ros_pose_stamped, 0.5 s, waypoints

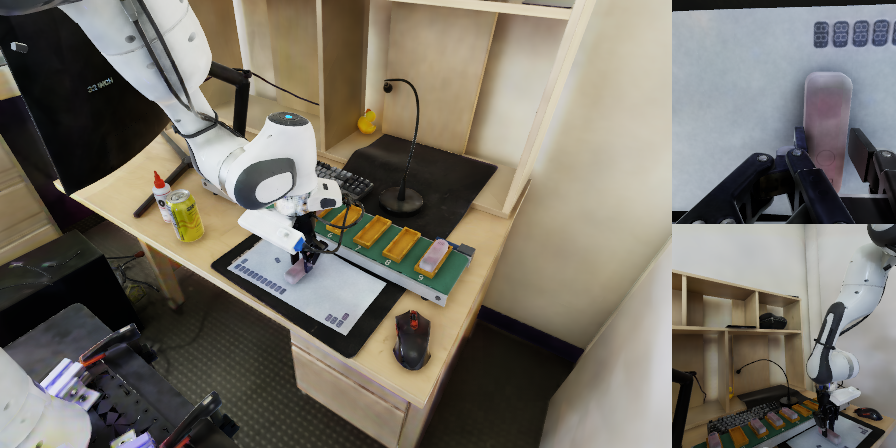R 518 -58 27, 0 1 -100, 2 100 1, 36. Camera 86 -468 632, 62 45 -64, 58 -81 -1
pose: {position: {x: 0.5176, y: -0.0575, z: 0.0265}, orientation: {x: 0.012, y: 1.000, z: 0.003, w: 0.002}}
gripper: {position: 0.0361}

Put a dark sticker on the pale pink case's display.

pose: {position: {x: 0.5166, y: -0.0428, z: 0.0613}, orientation: {x: 0.062, y: 0.998, z: 0.002, w: -0.002}}
gripper: {position: 0.0366}
